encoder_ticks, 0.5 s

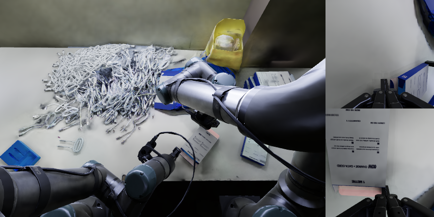R joints -55 -118 -104 -230 -92 74, 385 -179 18, -6 4 -100, 63 77 -1, 1. L joints -123 -100 -158 20 84 -82, 230 -42 32, 40 -37 -84, 61 -57 55, 0. Camera 87 13 757, 46 0 -89, 1 -100 0
1421,700,870,-566,997,2889,1,646,905,248,2278,3001,1116,0

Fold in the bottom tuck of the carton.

1421,700,870,-566,997,2889,0,651,866,233,2354,2992,1117,0
